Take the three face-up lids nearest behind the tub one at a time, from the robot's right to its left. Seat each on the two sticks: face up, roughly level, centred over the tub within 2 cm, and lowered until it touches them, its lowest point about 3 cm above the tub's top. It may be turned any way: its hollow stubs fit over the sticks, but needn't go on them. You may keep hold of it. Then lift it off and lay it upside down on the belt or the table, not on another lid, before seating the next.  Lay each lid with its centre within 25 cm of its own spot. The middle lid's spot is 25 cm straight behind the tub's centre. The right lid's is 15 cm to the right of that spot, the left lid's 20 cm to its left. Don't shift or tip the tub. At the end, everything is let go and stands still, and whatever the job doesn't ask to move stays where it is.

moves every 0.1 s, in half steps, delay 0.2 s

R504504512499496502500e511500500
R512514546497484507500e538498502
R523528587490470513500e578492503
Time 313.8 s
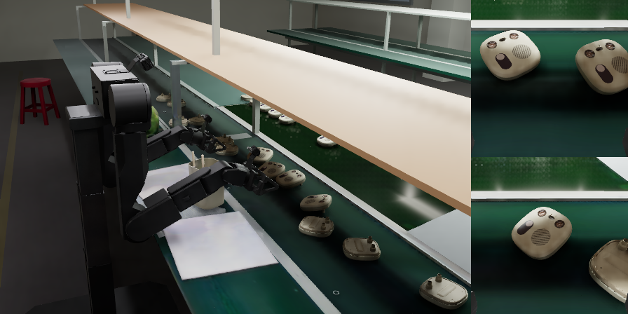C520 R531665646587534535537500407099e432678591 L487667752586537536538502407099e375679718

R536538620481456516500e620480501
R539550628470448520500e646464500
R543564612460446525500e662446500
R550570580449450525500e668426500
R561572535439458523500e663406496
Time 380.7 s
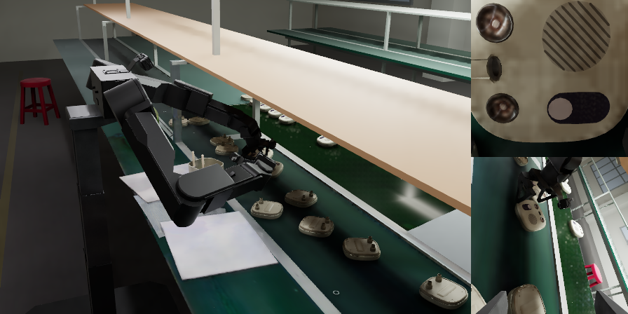C520 R521652650506518598553416512058e472627543 L528691753528595510449524417099e446610767

L490514509
L490514509
L491514507
L493512508
L495506507
L498500506
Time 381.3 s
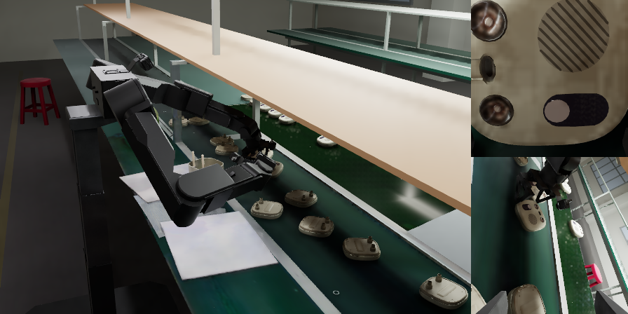C520 R521652650506518598553416512058e472627543 L527693754527596510449523417099e446611767

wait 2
L501502503
L504504500500498500500
L509504499
L513502490
L516502481
L518500481
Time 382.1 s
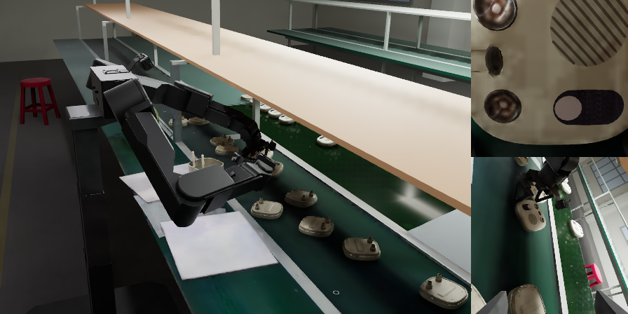C520 R521652650506518598553416512058e472627543 L528693755526596511451523416099e447611766

L514500486
L513498490
R500500500501506535500 L510496491501500498494
R500500500503512568500 L509496493501500498494
R507500499503514579500 L511492489499500497494
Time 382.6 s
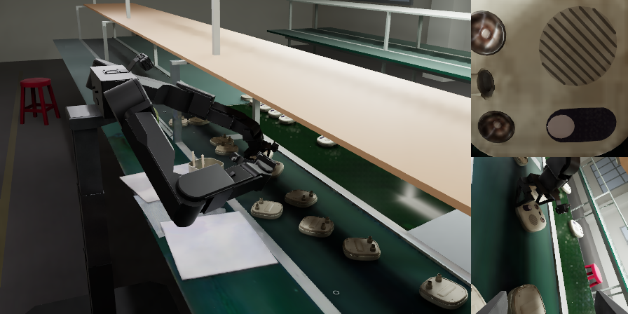C520 R520652650505517598564423510058e472627543 L529694754526596511451523416099e449611764

R509502499504516588500 L511488489498502499504
R509508499503518590500 L509480488
R506510500503518590500 L511472489
R500518500500514591500 L507450481499500497500
R495520502500512591500 L506426474498500495500
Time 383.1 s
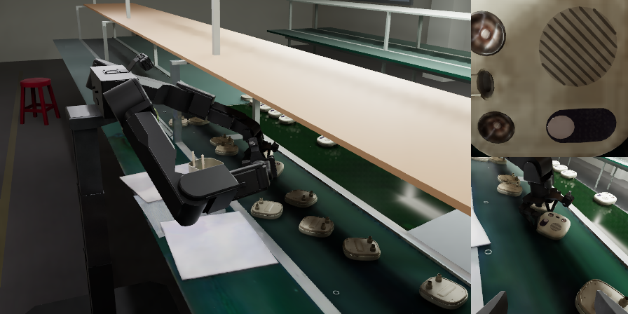C520 R522649650507516598600495493058e473627544 L529694754525596512451523416099e448611765

R498520499499512584500 L501414449493500486500
R493518497499510577500 L493418448491496484500
R491514496499508556500 L486440445492502488500
R485510500498504547500 L483448435492502488500
R481506505502504555500 L481446430490498487500e475512518
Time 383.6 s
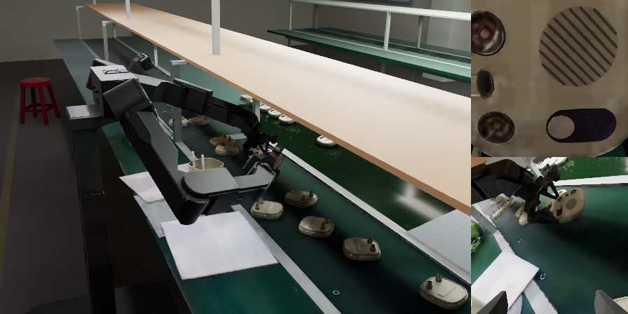C520 R524652650508516598573567483058e475626544 L527681745530594512457525413099e445609769

R480506503500504549500 L476450430490500487500e474516517
R474502505500500528500 L473458429488500487500
R468498509501496509500 L469460427489500489500
R467498513502496505500 L473454433489500489500
R458496520505498509500 L476452432488500487500
